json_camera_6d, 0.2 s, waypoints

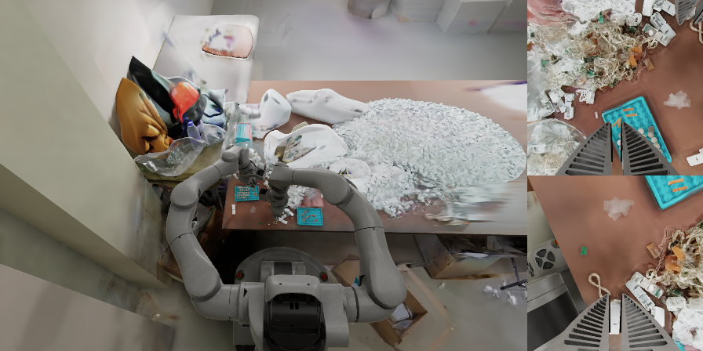R 70 212 1386, 2 57 82, 42 -75 51, 15. L -52 48 1444, 16 41 90, -37 87 -34, 13. Camera 1296, -3 -57 -82
{"right": {"position": [0.070, 0.212, 1.386], "rotation": [-0.908, -0.337, 0.249, 0.418, -0.752, 0.510], "gripper": 0.015}, "left": {"position": [-0.052, 0.048, 1.444], "rotation": [0.916, 0.277, -0.290, -0.368, 0.867, -0.335], "gripper": 0.013}}

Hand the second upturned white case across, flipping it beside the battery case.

{"right": {"position": [0.073, 0.198, 1.368], "rotation": [-0.914, -0.388, 0.115, 0.386, -0.750, 0.537], "gripper": 0.014}, "left": {"position": [-0.049, 0.042, 1.417], "rotation": [0.898, 0.170, -0.405, -0.322, 0.881, -0.346], "gripper": 0.015}}
